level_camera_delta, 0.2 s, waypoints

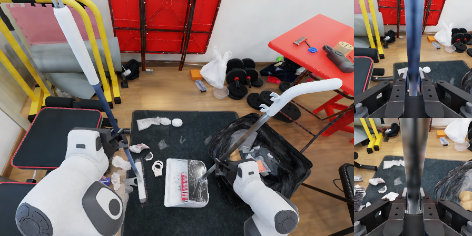R 277 684 287, -22 63 75, 97 4 24, 18. L -144 509 298, 13 52 84, 99 -13 -7, 17. Camera 1197, 10 80 59, 99 -12 0

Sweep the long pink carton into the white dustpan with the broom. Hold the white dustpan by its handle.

R500440510502500503483 L485510490496493499483
